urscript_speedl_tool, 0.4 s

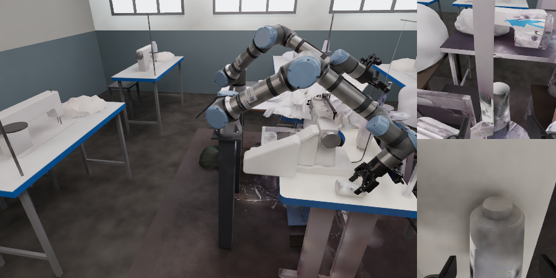R 624 765 931, -51 85 11, -21 0 -98, 87. L 878 440 1303, 85 53 -3, -1 -3 -100, 65. Camera 812, -1 48 88, 100 2 0

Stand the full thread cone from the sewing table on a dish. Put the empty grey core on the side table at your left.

speedl(in_tool([0.007, 0.000, 0.011, 0.00, 0.00, 0.00]), a=5) # right
rq_move(0) # right
speedl(in_tool([0.000, 0.000, 0.012, 0.00, 0.00, 0.00]), a=5) # left
rq_move(65) # left
